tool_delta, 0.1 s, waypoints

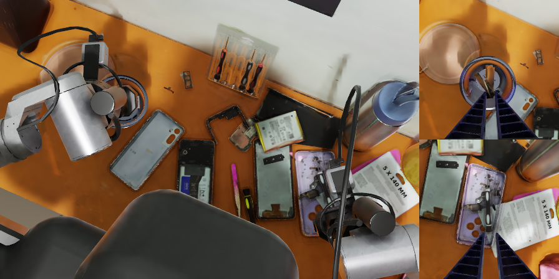R 254 1028 81, 0 93 36, 96 -9 26, 20. L -187 1000 297, 4 91 41, 100 -6 4, 15. Camera 1105, 0 98 21, 100 0 0

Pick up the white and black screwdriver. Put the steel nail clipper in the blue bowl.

R500500502501500500501 L500500500500500500485
